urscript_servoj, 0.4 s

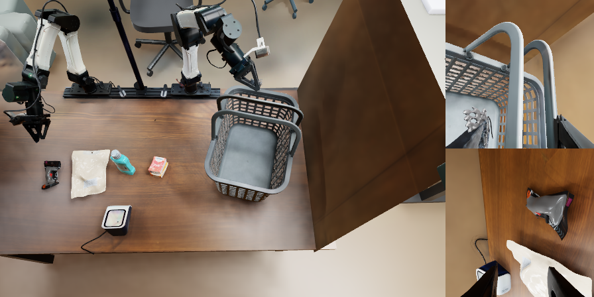R joints -25 71 39 -9 -20 73, 345 -343 162, 78 2 -62, -62 -1 -78, 37. L joints 32 95 129 -66 -14 -55, 328 510 475, 57 65 -50, 75 -17 63, 50. Camera 919 392 1192, -45 1 -89, 0 100 1
servoj([-0.4349, 1.2461, 0.6844, -0.1653, -0.3537, 1.2667]) # right
rq_move(165) # right
servoj([0.5606, 1.6528, 2.2462, -1.1445, -0.2498, -0.9592]) # left
rq_move(134) # left

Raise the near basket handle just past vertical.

rq_move(163) # right
servoj([0.5608, 1.6573, 2.2375, -1.1456, -0.2512, -0.9607]) # left
rq_move(133) # left
